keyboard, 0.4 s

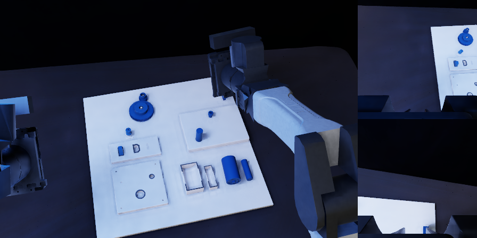R 104 733 623, -26 53 81, 95 0 30, 34. L -256 633 315, -10 78 62, 99 0 16, 23. Camera 823, 0 82 58, 100 0 0

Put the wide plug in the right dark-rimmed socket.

R> d7 f25 s2 k2 e1 l1 x1
